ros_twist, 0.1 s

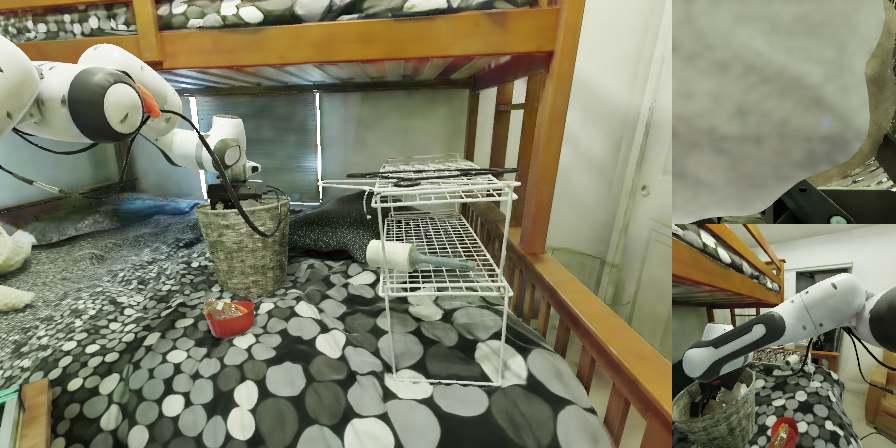R 605 552 169, 6 23 -97, -89 46 5, 74. Camera 233 -487 499, 57 77 -30, 80 -60 -2

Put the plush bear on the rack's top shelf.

twist: {linear: {x: -0.011, y: -0.019, z: 0.208}, angular: {x: 0.15, y: -0.15, z: -0.17}}
gripper: {position: 0.035}
